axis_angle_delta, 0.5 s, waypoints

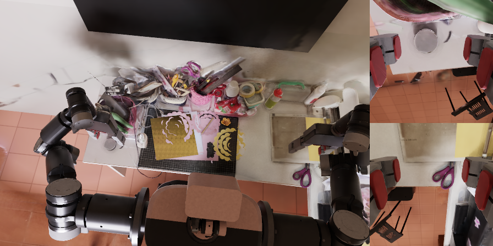R 332 -436 177, -2 -3 -100, -3 -100 3, 106. L 316 422 87, -6 -2 -100, -16 -99 3, 106. Camera 6 58 1296, 33 2 -94, 11 -99 1

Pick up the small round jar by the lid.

right position: 0.0 0.0 0.0; rotation: 0.37 0.30 0.88 0.1
left position: -0.7 1.1 -3.4; rotation: 0.42 -0.25 -0.87 3.5
